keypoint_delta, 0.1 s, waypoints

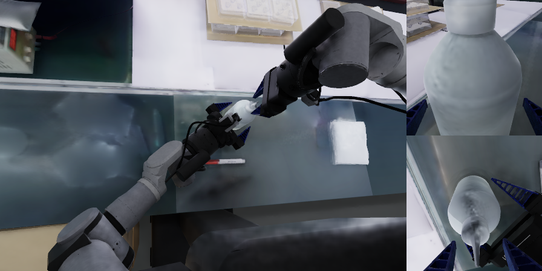R 274 527 210, 1 100 -1, -17 -1 -99, 50. L 271 641 210, 77 18 61, 62 0 -79, 103. Camera 705, 22 96 20, 98 -22 0

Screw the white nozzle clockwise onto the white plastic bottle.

R501467502500499507500501498 L486497489503499497496501504
